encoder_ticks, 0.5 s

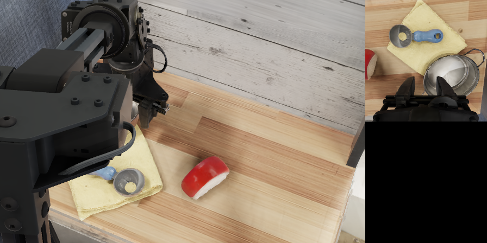R joints 19 21 12 -1 55 23, 329 111 50, -1 0 -100, 8 100 0, 38. Camera -12 -111 601, 52 23 -82, 41 -91 0
2265,2288,2188,2040,2672,2310,38

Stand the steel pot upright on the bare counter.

2267,2319,2192,2040,2642,2312,38
